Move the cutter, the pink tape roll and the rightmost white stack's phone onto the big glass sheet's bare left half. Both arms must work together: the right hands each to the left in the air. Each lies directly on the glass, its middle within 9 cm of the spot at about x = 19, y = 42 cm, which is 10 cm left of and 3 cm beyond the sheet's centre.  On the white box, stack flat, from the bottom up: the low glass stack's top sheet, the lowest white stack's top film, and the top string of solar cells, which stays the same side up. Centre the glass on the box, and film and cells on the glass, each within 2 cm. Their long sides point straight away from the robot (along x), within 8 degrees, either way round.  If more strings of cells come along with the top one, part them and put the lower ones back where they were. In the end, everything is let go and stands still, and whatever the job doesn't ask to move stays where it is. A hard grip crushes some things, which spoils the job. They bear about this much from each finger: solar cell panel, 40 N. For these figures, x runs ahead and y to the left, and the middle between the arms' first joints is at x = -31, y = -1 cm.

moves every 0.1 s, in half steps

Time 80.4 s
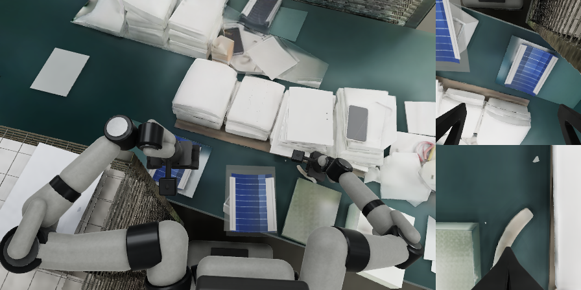C568 R589798342479597508536500593000e611702263 L472710322505600501400505505089e409659263

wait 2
R504500498502500504534
R508500495502498506534
R512500497504498504527
R512504497502500504507
R512504497502502506500
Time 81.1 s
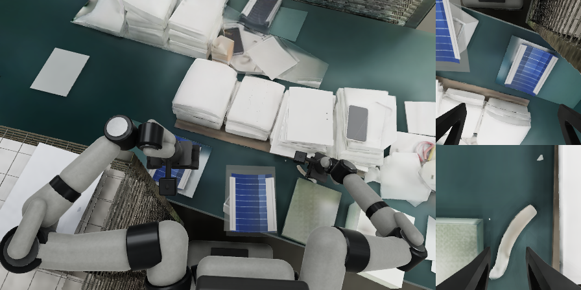C568 R589797341474596508535501594034e612702261 L472710322505600501400505505089e409659263

R510502499502500506500
R516504495502500504500
R512504497
R506508500
R504510502
